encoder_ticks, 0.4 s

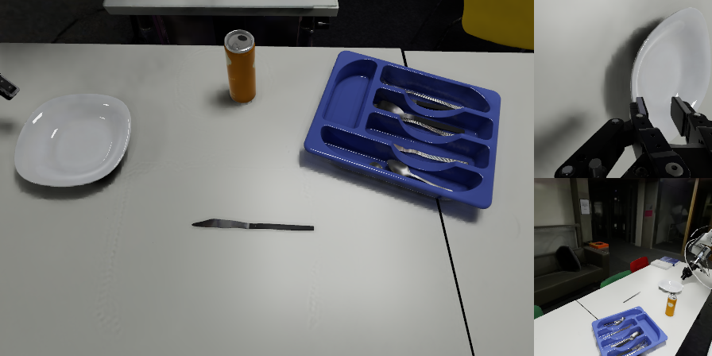R joints -28 47 -28 -90 57 99 -54, 496 -378 95, 27 59 -76, 33 69 65, 30. Camera 927 94 596, -45 1 -89, 0 100 1
1728,2584,1730,1023,2694,3180,1433,30

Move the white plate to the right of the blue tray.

1696,2622,1750,1051,2720,3147,1412,30
